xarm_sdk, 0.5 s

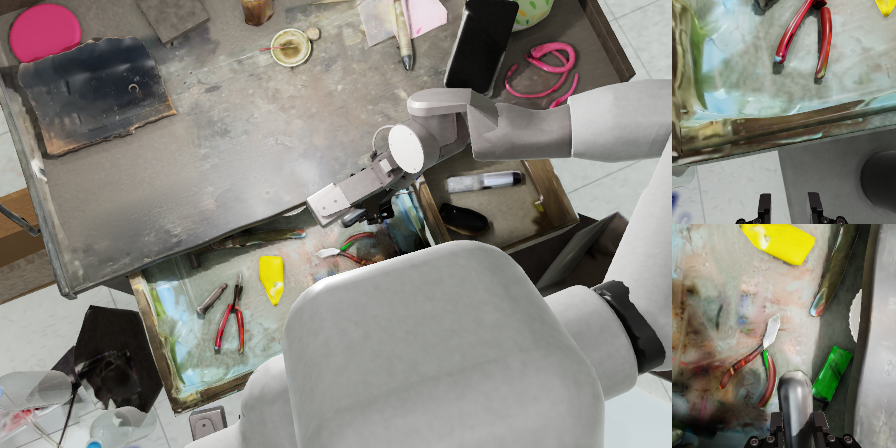R 278 -86 26, -3 33 -94, 99 14 2, 21. L 36 237 -61, 57 -10 -82, -17 -99 0, 27. Camera 65 40 1050, 20 -8 -98, -37 -93 0
right.set_servo_cartesian([277.5, -86.1, 26.4, 179.0, -19.6, 98.2])
right.set_gripper_position(254)
left.set_servo_cartesian([36.0, 237.2, -61.2, 179.8, -35.2, -9.7])
left.set_gripper_position(326)

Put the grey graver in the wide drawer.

right.set_servo_cartesian([174.0, -30.6, -52.5, 180.1, -20.4, 90.3])
right.set_gripper_position(36)
left.set_servo_cartesian([36.0, 237.2, -61.2, 179.8, -35.2, -9.8])
left.set_gripper_position(334)
